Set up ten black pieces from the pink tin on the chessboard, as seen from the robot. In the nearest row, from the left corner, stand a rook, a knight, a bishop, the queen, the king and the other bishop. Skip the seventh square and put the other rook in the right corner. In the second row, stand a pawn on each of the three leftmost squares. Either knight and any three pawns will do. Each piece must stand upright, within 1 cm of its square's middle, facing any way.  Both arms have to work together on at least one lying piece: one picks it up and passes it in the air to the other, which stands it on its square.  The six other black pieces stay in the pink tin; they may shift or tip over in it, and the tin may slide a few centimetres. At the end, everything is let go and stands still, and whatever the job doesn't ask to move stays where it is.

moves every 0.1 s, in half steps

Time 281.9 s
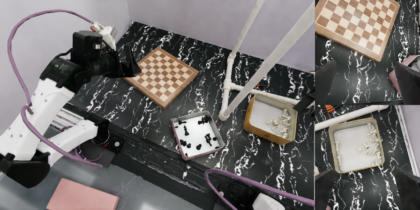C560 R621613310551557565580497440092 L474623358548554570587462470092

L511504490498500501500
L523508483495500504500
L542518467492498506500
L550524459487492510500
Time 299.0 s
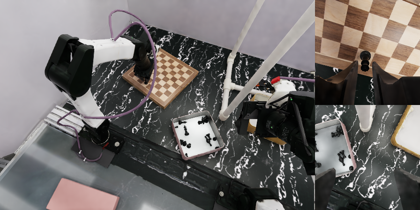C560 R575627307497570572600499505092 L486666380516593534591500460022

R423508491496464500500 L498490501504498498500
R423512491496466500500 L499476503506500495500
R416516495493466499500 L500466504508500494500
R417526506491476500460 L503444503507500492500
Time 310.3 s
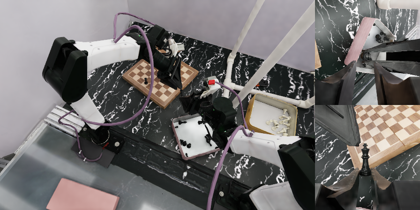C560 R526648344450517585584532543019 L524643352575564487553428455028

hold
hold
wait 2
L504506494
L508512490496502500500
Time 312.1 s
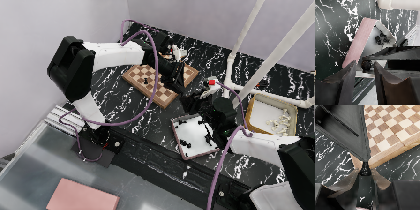C560 R526648344450516585584532543019 L527648350575564484553427457028

L503498497
L502498495
L502498495
L503498497
L501498497
hold
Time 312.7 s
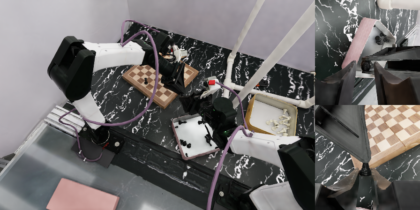C560 R526648344450516585584532543019 L527648349575564484553427457028

hold
L500498500497500499480
L500498500498500501480
L500498500500500500487
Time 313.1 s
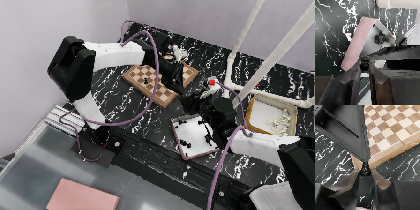C560 R526648344450517585584532543019 L528648349576563483552426457012

hold
hold
hold
L500498500500500500504
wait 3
R498498501500500500514
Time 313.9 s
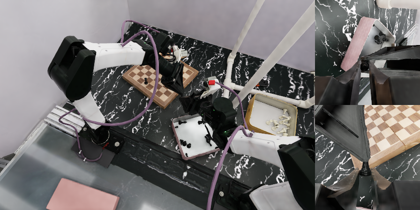C560 R526648344450517585584532543019 L528648349576563483552426457012

R498498501500500500511
R498498501500500500509
hold
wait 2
R507490492 L493500508507498501500
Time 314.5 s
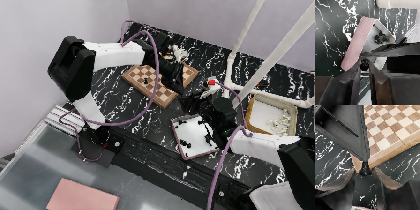C560 R526648344450517585584532543030 L528648349576563483552426457012

R515484484 L487502515516496501500
R495478460501490502500 L473504528529492502500
R477480440500484500500 L461506540546490503500
R475494450497484499500 L465502538541492503500
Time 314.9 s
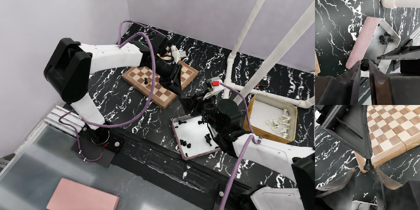C560 R526643339448515584583532546030 L525649349575565489554430453012

R480506465495488498500 L463500553549488501500
R490516483495492498500 L460504561553486504500
R495520489494496496500 L447508566559484508500
R496516491 L442502571563482508500
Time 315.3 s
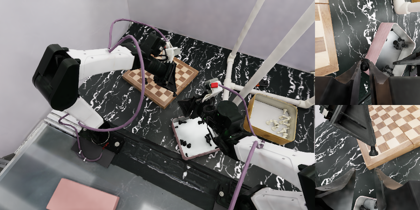C560 R524643337445515582581533548030 L519649354574568504557442442012

R496514491 L439496577566482509500
R497512493 L437496578567480511500
R495508494 L432496578566478514500
R497504497 L430494577565478516500
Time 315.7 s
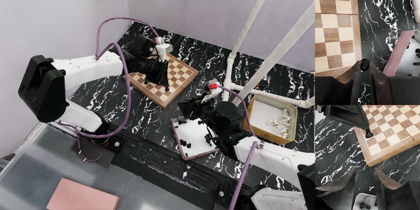C560 R524644336445517582581533548030 L510649361570567527563460434012

L425490576563476517500
L421486576564474519500
L417496574562472520500
L417506569560472521500
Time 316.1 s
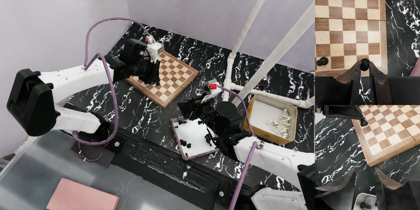C560 R524644336444517581581533548030 L500649368562562548571482432012

L437506558547476516500
L456516549535482513500
L475518540527486505500
L481526535521488503500
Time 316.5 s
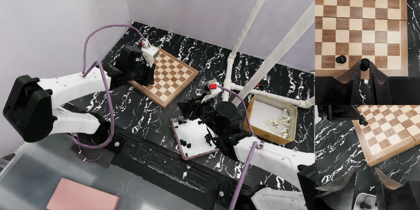C560 R524644336444517581581533548030 L495653371556559558575494434012

L483528530517490503500
L487520530514490502500
L487514528516490501500
L488512526513490500500
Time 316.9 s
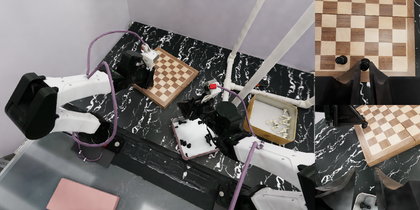C560 R524644336444517581581533549030 L494658372555559559575495434012

L485514525513490500500
L487514524512492501500
L487516524512492503500
L486508522512492501500
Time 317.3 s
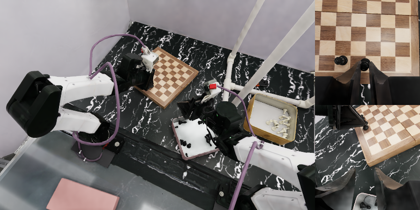C560 R524644336444517581581532549030 L494661372555558560575496434012

L488502521512492501500
L488498521512492501500
L488496521512492501500
L487498519510492502500
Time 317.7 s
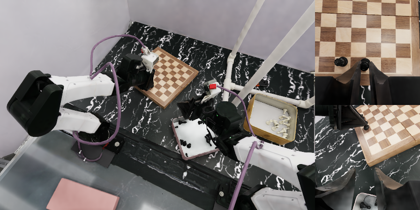C560 R524644336444517581581532549030 L495661373556557560575496434012

L484500518508492503500
L485500516508492503500
L490500511505494502500
L496500506
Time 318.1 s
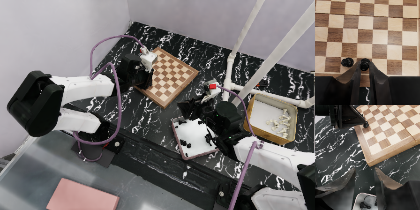C560 R524644336444517581581532549030 L493661375553555564577499437012

hold
hold
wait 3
R508492498498502496500 L498506496498500501500
R514486498498504490500 L498510496496500502500
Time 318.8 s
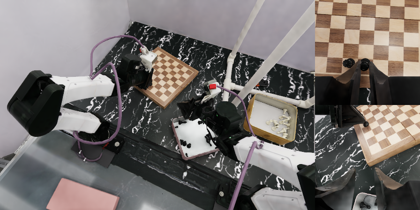C560 R524645336445519581581532548030 L493661375552555565578500437012

R534472489493506481500 L495518494494500505500
R550450484492510473500 L494524492492500506500
R564436472490510469500 L494524492492500506500
R574440464489512466500 L494520492492500506500
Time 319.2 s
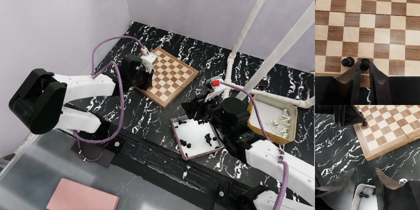C560 R527639332446524581584526548030 L492662375552557564578500437012

R568478466483512468500 L494516492494500505500
R570498456479512468500 L495512494495500504514
R573504449476512467500 L495510494495500504510
R574492446479514470500 L495510494495500504508
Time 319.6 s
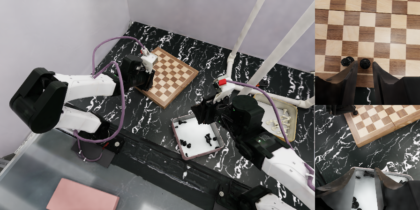C560 R535635326452536580588518544030 L492663375551558563578500437023

R580476445486514474500 L495510494
R586476443487516473500 L495510494
R594486441485518472500 L495508494
R575492452485516478500 L496506495
